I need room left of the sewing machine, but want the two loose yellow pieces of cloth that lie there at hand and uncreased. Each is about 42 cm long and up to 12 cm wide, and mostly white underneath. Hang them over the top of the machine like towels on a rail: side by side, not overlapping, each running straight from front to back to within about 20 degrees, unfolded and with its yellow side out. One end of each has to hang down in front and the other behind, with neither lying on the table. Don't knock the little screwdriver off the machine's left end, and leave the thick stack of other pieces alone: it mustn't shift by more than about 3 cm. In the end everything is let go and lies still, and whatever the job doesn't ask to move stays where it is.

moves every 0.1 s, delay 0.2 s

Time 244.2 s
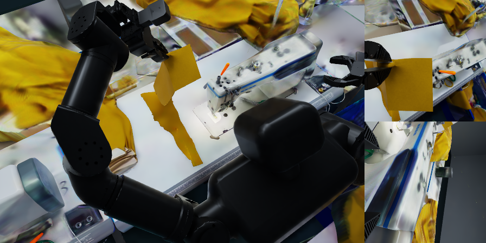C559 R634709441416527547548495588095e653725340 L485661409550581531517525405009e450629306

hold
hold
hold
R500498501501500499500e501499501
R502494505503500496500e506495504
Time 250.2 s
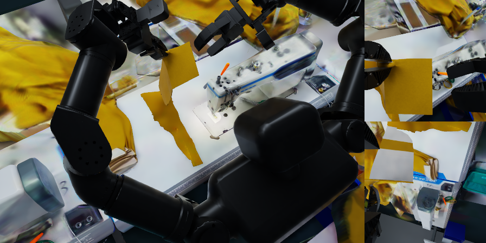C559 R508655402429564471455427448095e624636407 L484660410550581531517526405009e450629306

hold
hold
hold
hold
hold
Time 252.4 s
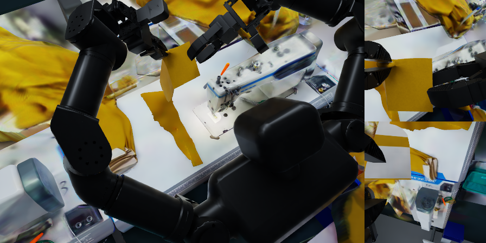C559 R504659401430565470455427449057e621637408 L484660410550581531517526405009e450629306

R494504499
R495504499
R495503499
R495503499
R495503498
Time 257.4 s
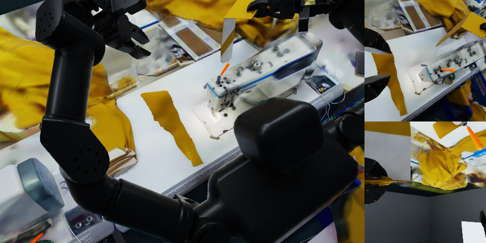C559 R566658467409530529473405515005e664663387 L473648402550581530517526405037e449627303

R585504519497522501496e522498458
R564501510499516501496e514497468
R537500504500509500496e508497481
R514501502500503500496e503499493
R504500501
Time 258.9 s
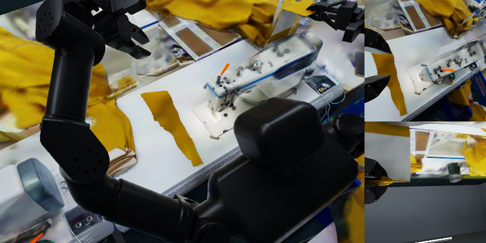C559 R612664469422523559487403521005e679665357 L473648402550581530517526405037e449627303

R519519478505501503496
R517520477506500503496
R516520477505500504496
R515521479506500505496
R513525478507500505496
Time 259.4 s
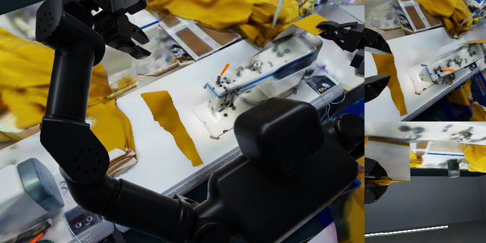C559 R623674456421511561494401510005e680672343 L473648402550581530517526405037e449627303

R513524480507501505496
R513525482508501506496
R511527483509500506496
R511527485508500506496
R510527487508501506496
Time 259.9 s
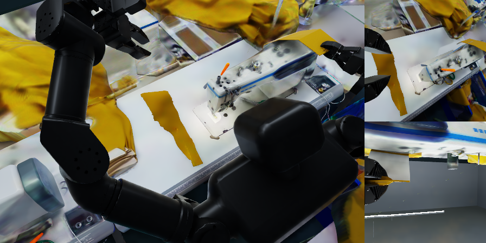C559 R629688445421495561502400495005e678685335 L473648402550581530517526405037e449627303

R509528488509501507496
R508526489508500507496
R506516494505501504496
R505512496504501503496
R504513495505500503496
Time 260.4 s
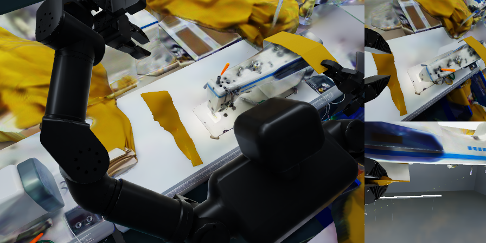C559 R633701439422480559511402481005e672700332 L473648402550581530517526405037e449627303

R504515496504501503496
R503511497503501503496
R502509497502500503496
R502507498
R502507498502500501496
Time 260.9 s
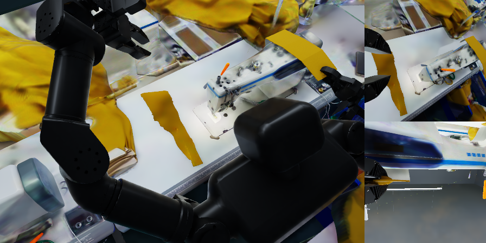C559 R634707437423472558516405475005e669707333 L473648402550581530517526405037e449627303

R502506498
R502505499501501502496
R501504498
R501505498501500501496
R502504499
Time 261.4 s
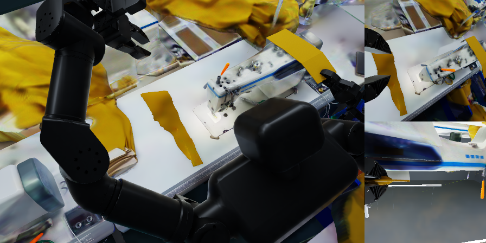C559 R635710436424469557518405473005e668709333 L473648402550581530517526405037e449627303

R501502500
hold
hold
hold
R500500500500500500533
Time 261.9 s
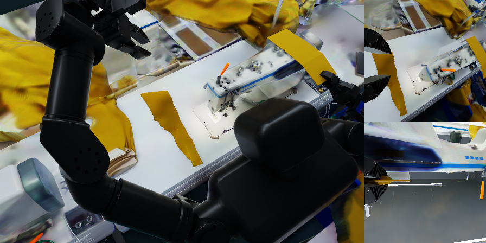C559 R635711436424468557518406472005e667709333 L473648402550581530517526405037e449627303

R500500500500500500533
R500500500500500500526
R500500500500500500511
hold
hold
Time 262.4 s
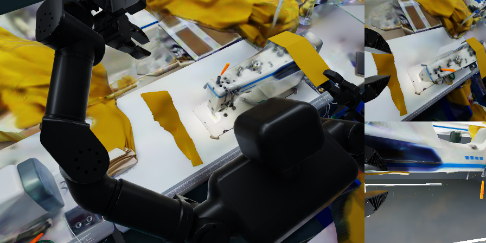C559 R635711436424468557518406472036e667709333 L473648402550581530517526405037e449627303

hold
hold
R507506488500500500540
R515511477500500500540
R519513472500501500540
R514509481500501500530
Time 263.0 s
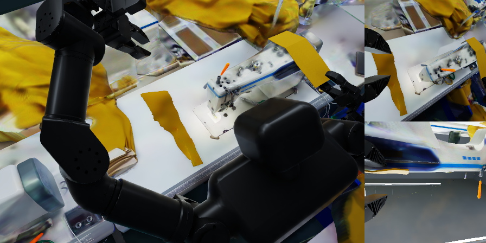C559 R638713431424468556519406471064e667708331 L473648402550581530517526405037e449627303

R508483484499501500519
R507458481499500500510
R495452480496498496500e513462471
R481455483492498492500e515451469
R468461486489496490500
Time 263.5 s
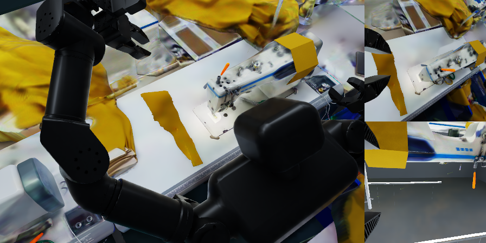C559 R641700422424470557518405474095e669699321 L473648402550581530517526405037e449627303

R462465490488495490500
R458467493487495489500
R456468496487495489500
R455469498488495490500
R455469500489495490500
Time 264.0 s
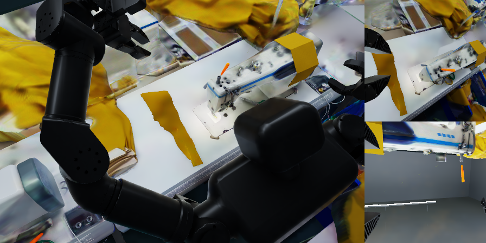C559 R622680418417495556503400495095e674670312 L473648402550581530517526405037e449627303

R456468502489496490500
R457468504490496491500
R457468506491496491500
R458468508491496491500
R458468508490496491500
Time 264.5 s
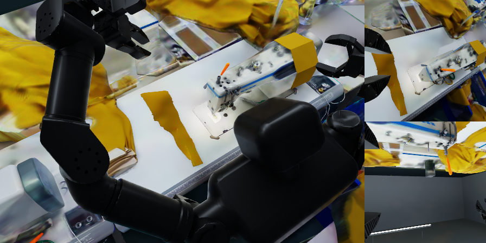C559 R601661420415517550488402514095e672641317 L473648402550581530517526405037e449627303

R458468509490496491500
R476483506495498494500e491479515
R494498503500500497500e500498504
hold
hold
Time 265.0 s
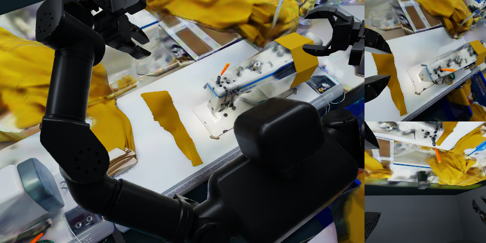C559 R586649423415532543477406525095e666624325 L473648402550581530517526405037e449627303

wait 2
L500509502500500502500e499501501
L501533505497502508500e499504504
L504565506494506515500e499507510
L509593504492510521500e499511514
L513611495491515525500e498514516
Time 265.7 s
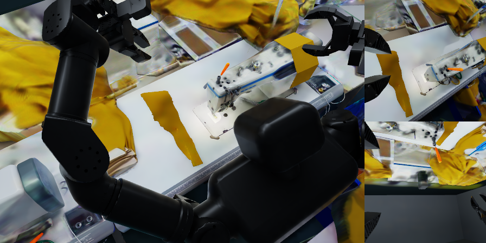C559 R586649423415532543477406525095e666624324 L473660405541587527511525404037e449629305

L519620483491522525500e499516518
L526621470492528522500e499518518
L532615458493532518500e499519517
L538603447493533513500e500519517
L541586441493532508500e500518515
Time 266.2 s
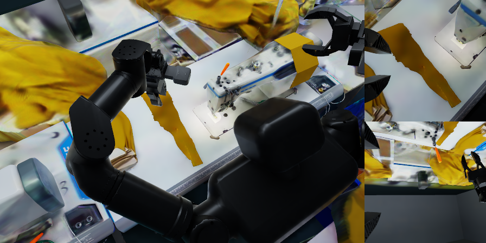C559 R586649423415532543477406525095e666624324 L482719396505599509462510408037e448636313

L539567442494529503500e500516512
L531548451495523500500e500512508
L519527468497513499500e500507505
L508510486498505500500e500503502
L501502497
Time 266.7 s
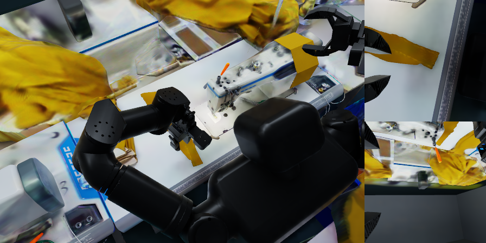C559 R586649423415532543477406525095e666624324 L499750372500600500425501434037e448643318

hold
hold
hold
L500503501501499500489
L500505501501499500489
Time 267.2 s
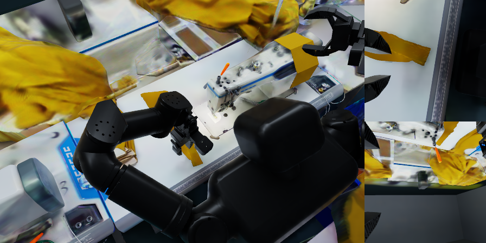C559 R586649423415532543477406525095e666624325 L499751371500600499424500435037e448644319

L501507499500500499492
L501508498
L500507498
L499506500
L499507500
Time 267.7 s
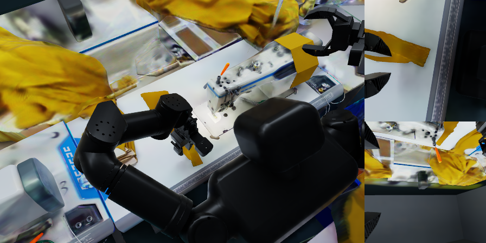C559 R586649423415532543477406525095e666624325 L500753371501600500424501435028e448646319

L500507500
L500507500
L500506500
L499507500
L499507500
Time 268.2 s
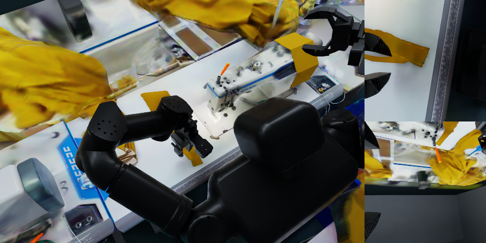C559 R586649423415532543477406525095e666624325 L500756371501600500424501435028e449647321

L500507500
L500507500
L500507500
L499507500
L499507500
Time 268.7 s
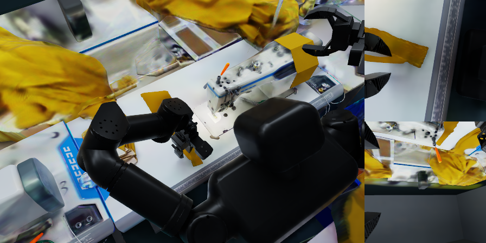C559 R586649423415532543477406525095e666624325 L500760371501600500424501435028e449649322

L499507500
L499507500
L499507500
L499507500
L499508500
